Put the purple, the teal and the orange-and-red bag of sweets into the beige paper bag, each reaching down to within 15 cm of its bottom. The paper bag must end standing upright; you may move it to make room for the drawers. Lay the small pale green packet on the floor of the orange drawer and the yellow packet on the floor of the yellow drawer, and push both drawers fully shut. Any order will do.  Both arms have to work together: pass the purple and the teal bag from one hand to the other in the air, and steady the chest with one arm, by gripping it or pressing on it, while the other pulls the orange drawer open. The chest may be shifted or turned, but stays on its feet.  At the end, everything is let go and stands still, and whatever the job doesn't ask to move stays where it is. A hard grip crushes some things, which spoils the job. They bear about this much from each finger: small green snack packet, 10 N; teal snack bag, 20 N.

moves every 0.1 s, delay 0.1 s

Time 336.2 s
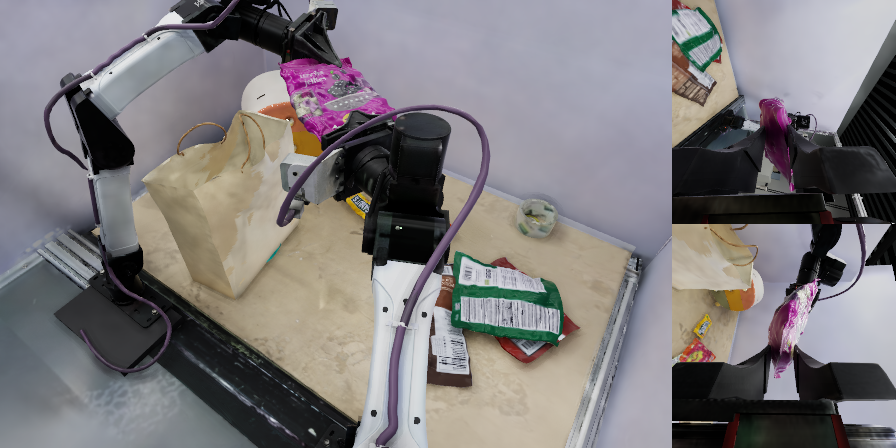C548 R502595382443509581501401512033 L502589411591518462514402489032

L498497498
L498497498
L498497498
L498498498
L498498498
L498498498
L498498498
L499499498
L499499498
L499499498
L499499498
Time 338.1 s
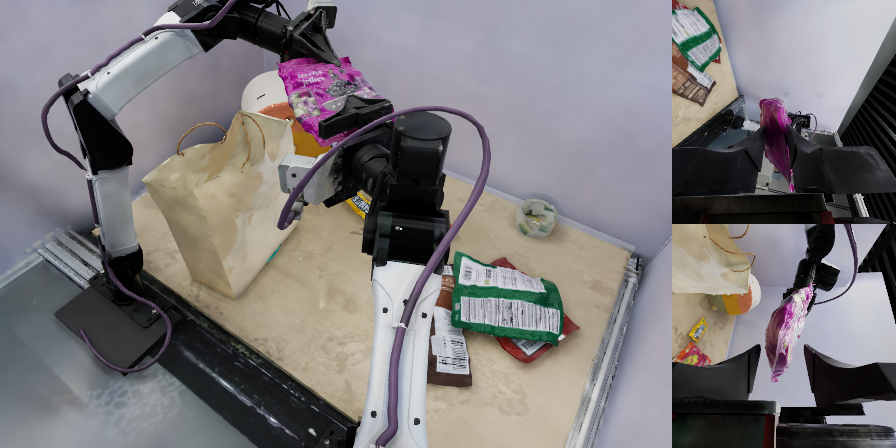C548 R500593381439506579501400509071 L501588409591517461514402488031

R505508502497503500500 L500500504
R506507502497503500500 L500500504
R505507502497503500500 L500500503
R513506490497503500500 L494493505
R520505478497502500500 L487487507
R529501461 L475484504509499498490
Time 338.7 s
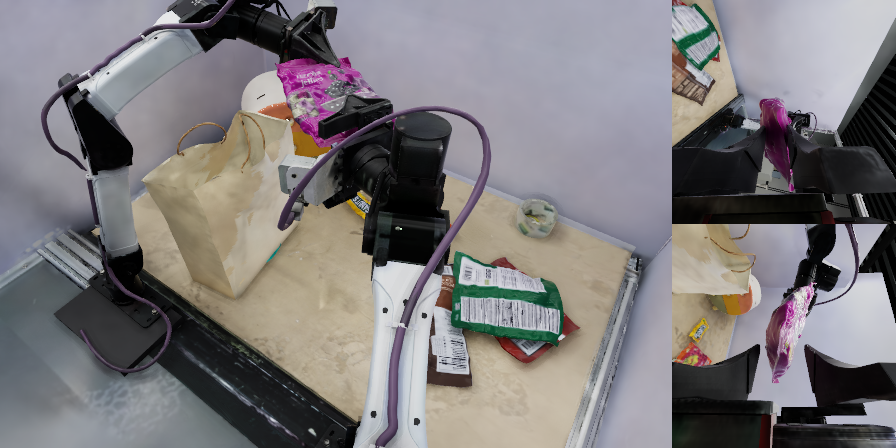C548 R503594381442508581501401510071 L500586408591517461513402487031

R530498448 L467489503518498497490
R516521475491498507500 L453494498531496496490
R502545507483498514500 L439491492541495493490
R492568538476499521500 L426484488552494490490
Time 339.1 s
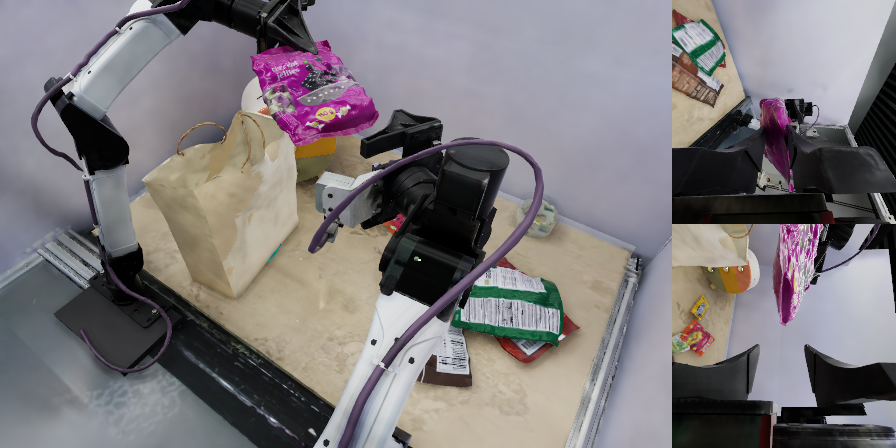C548 R513593370447508585502401510071 L488581407592520465508406467031

R501585555470505525500 L420480488558493488490
R513586562468512525500 L421483490560493489490
R516579561470515524500 L426490495560492491490
R515574559473516523500 L435497501556491493490
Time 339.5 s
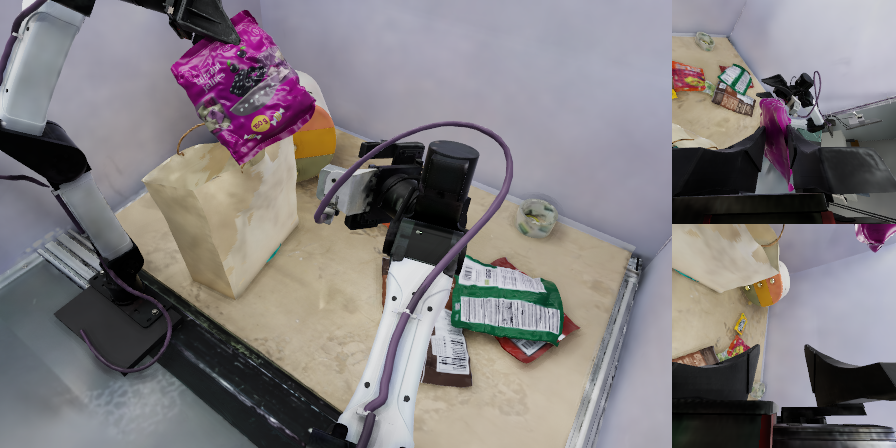C548 R513621388446524580525413543071 L460568397597518482496440420031

R513569556475516523500 L442500504553491495490
R512570556475516523500 L457502508541493497490
R511571556474516523500 L470502508532497499490
R510567557475515523500 L488505509518501501490
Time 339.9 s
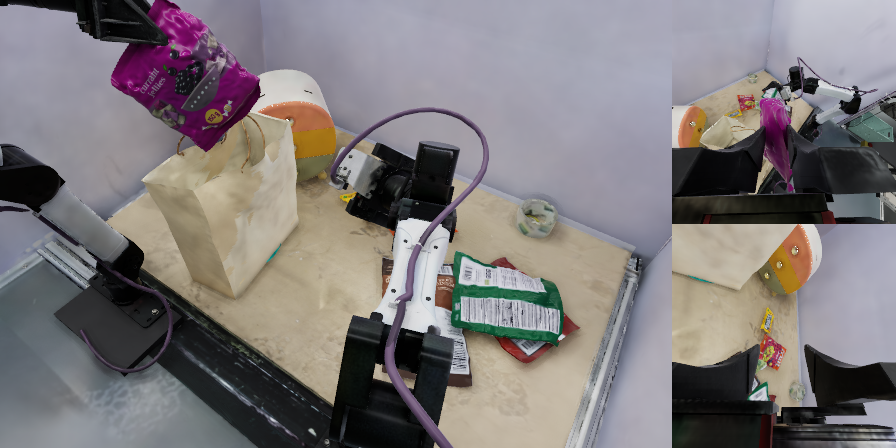C548 R517647405450538578548437561071 L441565392599513502503486401031

R509558559477515523500 L500509512507503503490
R508553560478515523500 L507511515500503504490
R506555559478514523500 L508510518497501503490
R504556556477514523500 L508508520497500503490
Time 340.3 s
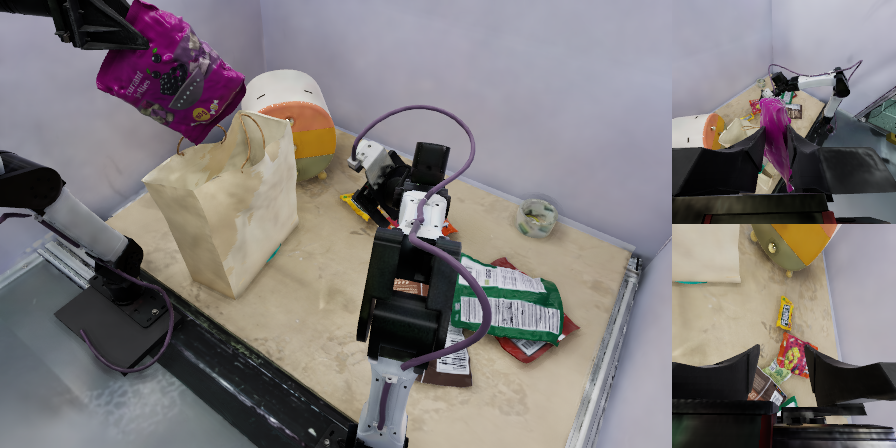C548 R521669423452548573567466566071 L439565390599514500501495400030

R503558552476513523500 L508507519497500503490
R500550540479511520500 L507506518497499502490
R498541529481509517500 L505505514497498502490
R495523511487505512500 L501502506
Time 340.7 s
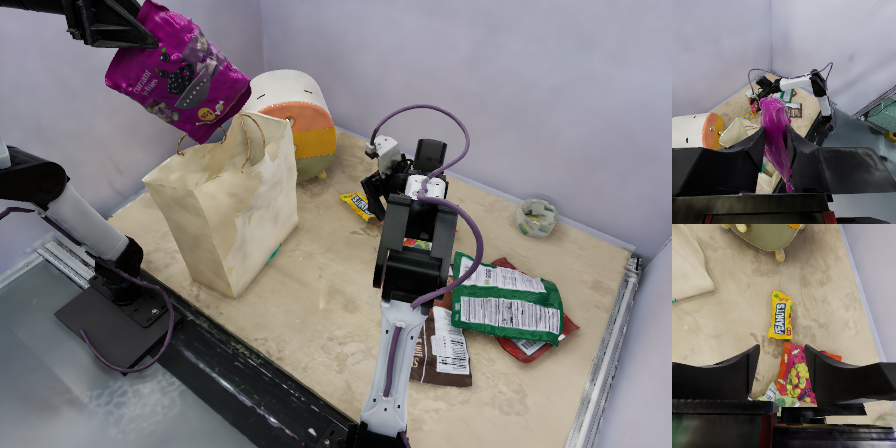C548 R523687439451554568578492562071 L441567395599516498500491400030

R494506504492503508500
R493497498496501505500 L498498499
R493494499498500504500 L497498497
R494494500499500503500 L498498498
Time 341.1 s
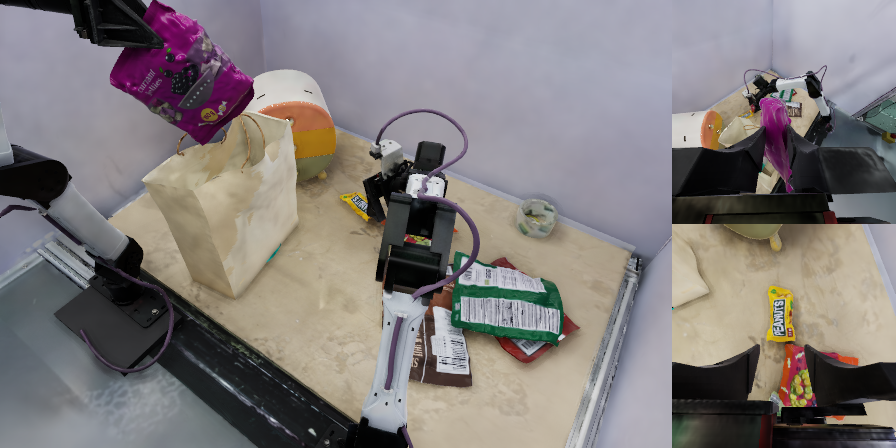C548 R523691440451556566580500560071 L441568396599517499500491400030

R494494500
R494495500
R494496500
R495496500
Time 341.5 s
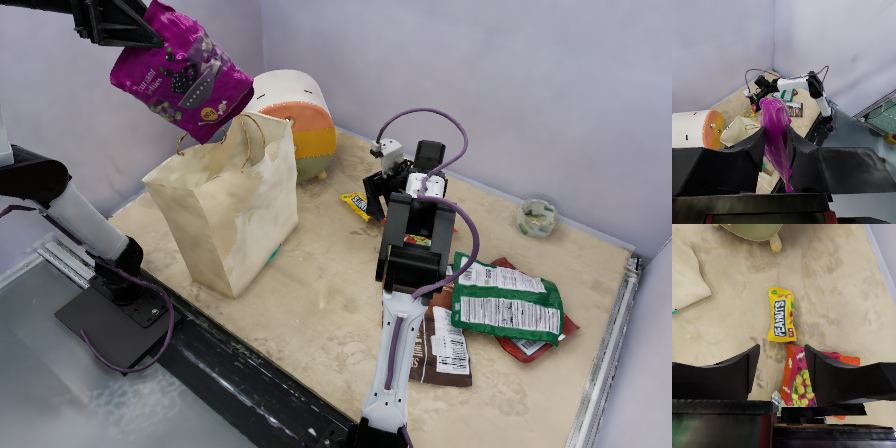C548 R522690440451556566581502559071 L441568396599517500501491400030

R497496500
R499496500
R500497500
R500498500
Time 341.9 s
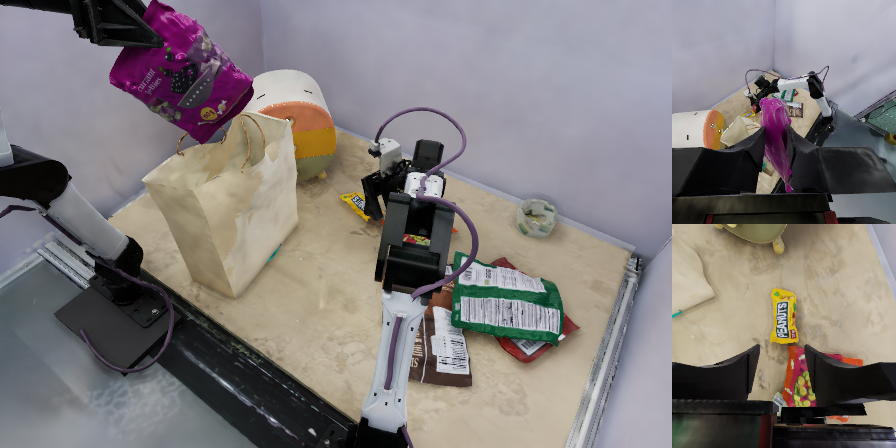C548 R521690440450556566580502559071 L441568396599517500502492400030

R501498500
R501498500
R501498500
R501498500
R501498500
R501498501
R501498500
R501499500
hold
R496505507 L498509505503492506490
R492512514501499500500 L495518509506485513490
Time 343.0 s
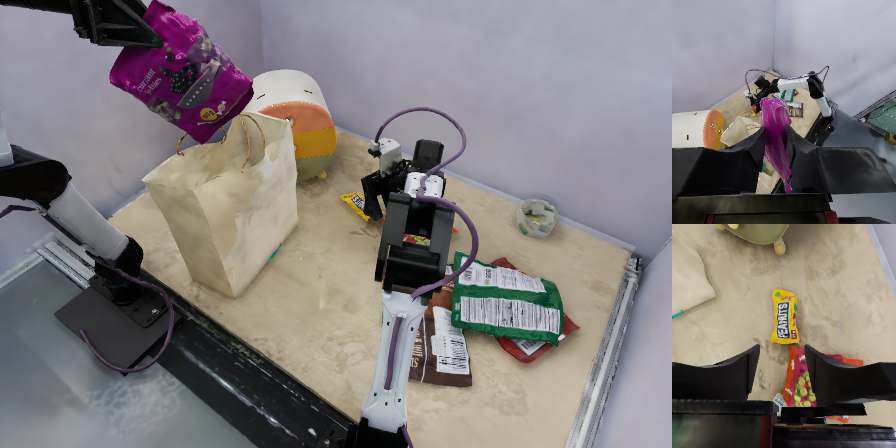C548 R521690440449556566580503560072 L441568396599517501503492400029

R487519521 L493525509506483515490
R484528526500498500500 L489532512505482516490
R485539520 L488536519503481516490
R489544513496500500500 L490534521504482515490
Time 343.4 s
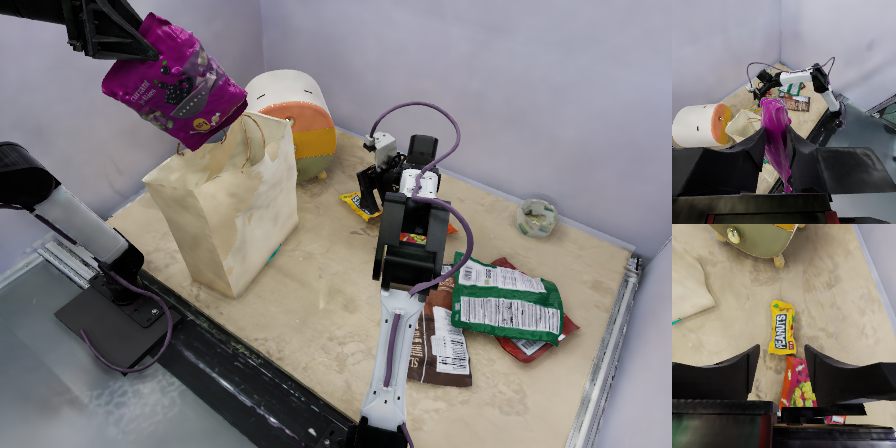C548 R517691446447553566578500562072 L439573393596527511512500401029

R494541508496501500500 L492529517505486513490
R498536508 L492527516505487512490
R499534509 L491524516506488510490
R498535509 L492521514506489509490
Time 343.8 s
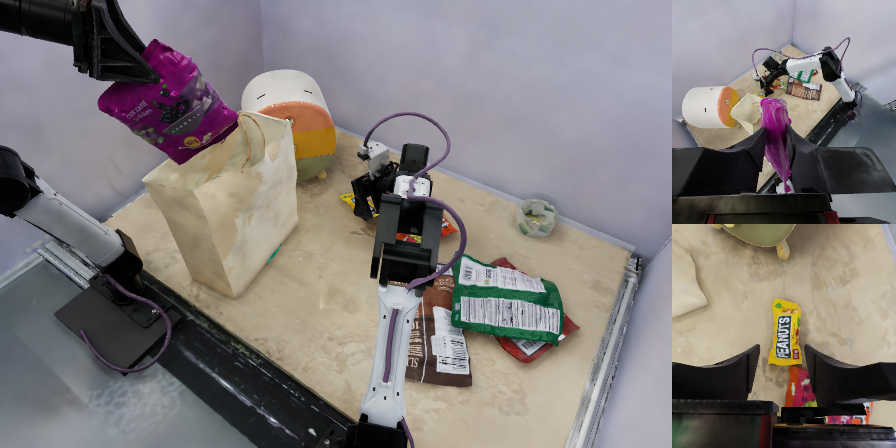C548 R516698447446555564578502563072 L437581394591538518518506402029

R498530507 L493521512506490508490
R499525505 L495519511506491507490
R500520504499502499500 L497518512506490506490
R501518504499503499500 L499515514506489504490
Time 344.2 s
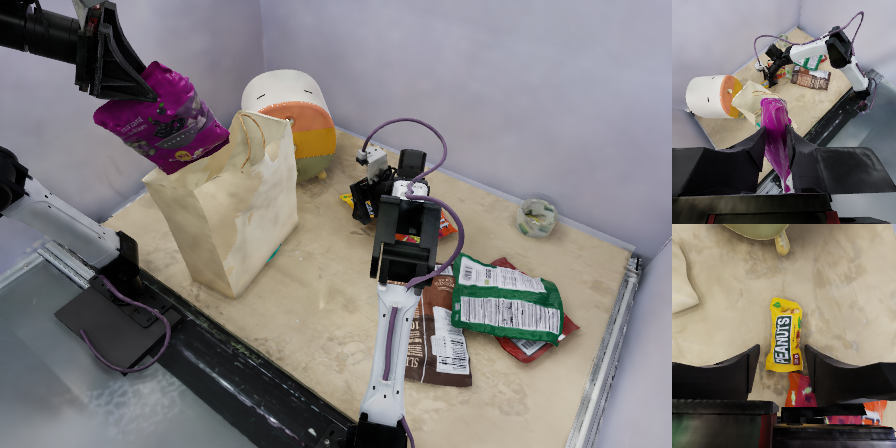C548 R515701448446554565578502563072 L434589393587545521518511402029

R501518503498503499493 L503514512505489503490
R501519502498502499493 L506514511504488503490
R500519500497502499486 L511516511504488502490
R500516499497502499486 L516520511504488502490
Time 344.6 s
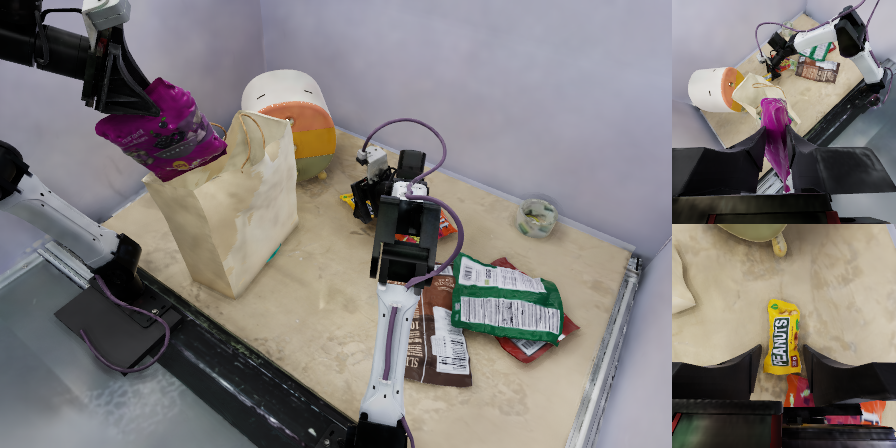C548 R515704449447554565578502562064 L435595392584549524519515403029

R501508500499501499486 L519524513505488501490
R500504499499501500486 L521523512506490500490
R500503498499500500486 L522521510509493498490
R499503498499500500486 L523519510510495497490
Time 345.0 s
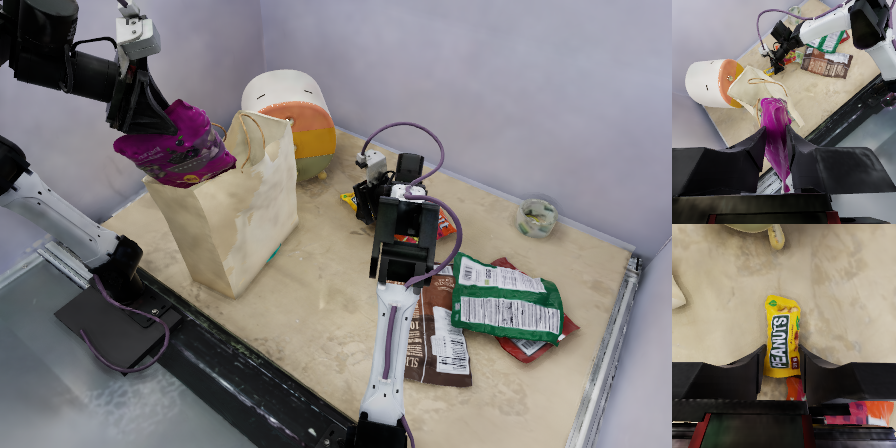C548 R515705449448555566579501561047 L440605394579553531523520405028

R499503498499500500486 L522517511513497497490
R500503498499500500493 L520516513515498496490
R499503497499500500493 L519515513517500496490
R500503497499500500493 L517514512518501495490
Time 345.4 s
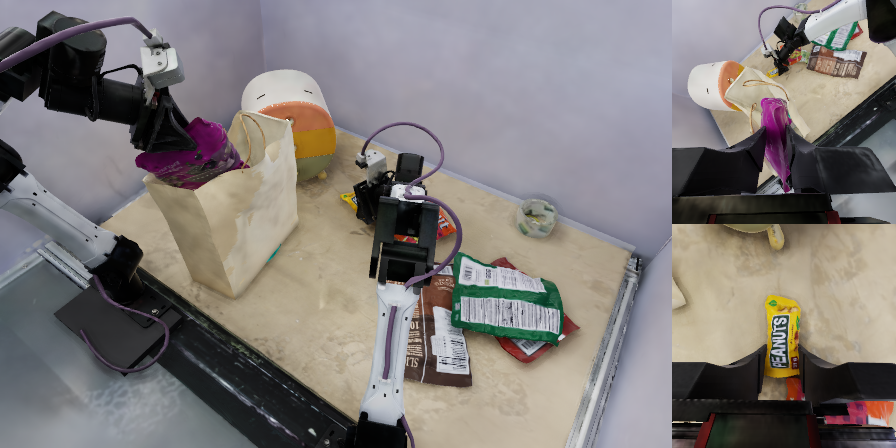C548 R515705449448555566579501561047 L444613395579550535524528407028

R500503497 L515511514519501494490
R500503497 L514509515519500494490
R501493496 L513508516517497494490
R502483494 L512508517515495494490
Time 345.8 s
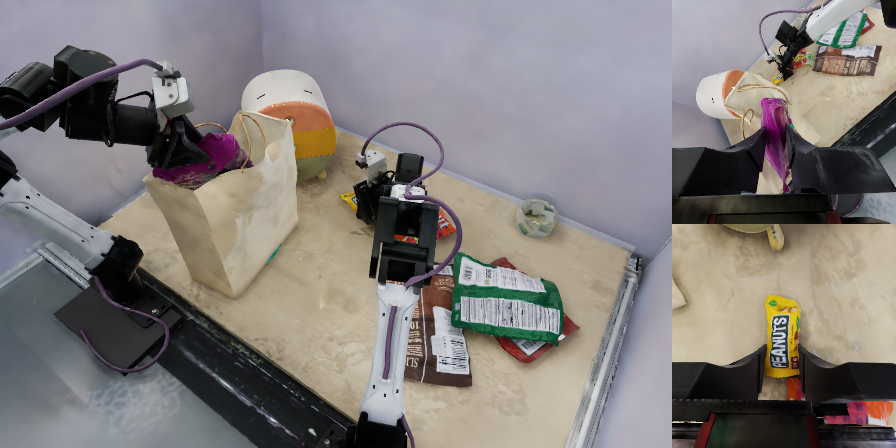C548 R515705449449555566579501561047 L447619397582543539522540411028

R506472488 L507513518509490495490
R511461483 L501517518504487496490
R517449474 L494518517498484498490
R523436471 L490519515494482499490
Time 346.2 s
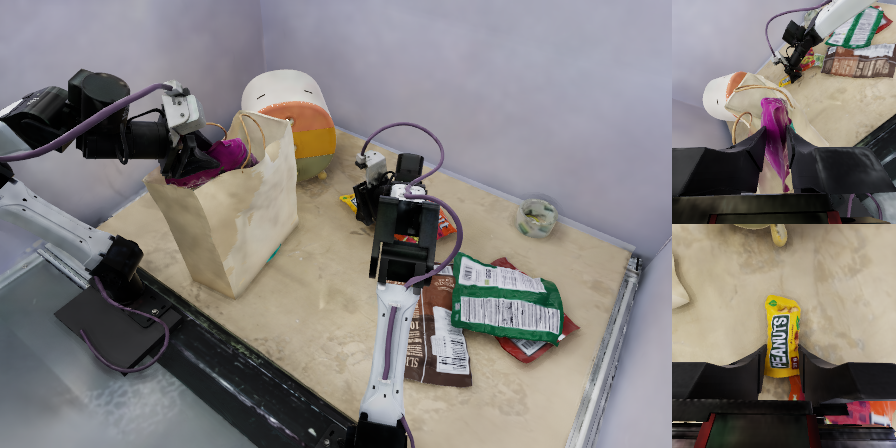C548 R515704445448558563579505561047 L449625400580539545527543414028

R522418479506504500490 L487519513490481502490
R518404488511508501490 L485523512489480505490
R508393493514512502490 L484525510488481510490
R504390495514516503490 L484521508487482511490
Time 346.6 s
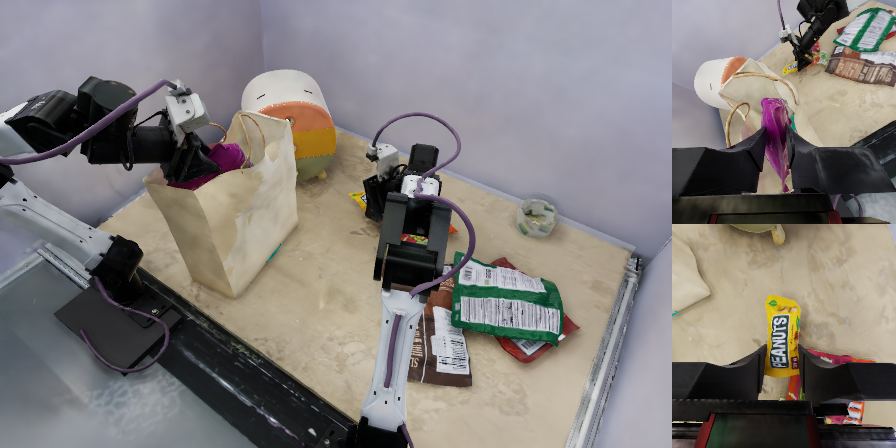C548 R521688439452557566583505556047 L447629401574545550538533414028

R503388496514519503490 L483516507487482510490
R502388497515520503490 L482514506487483510490
R501394496514520503490 L481515504487484510490
R501400494513519503490 L481516504487484511490
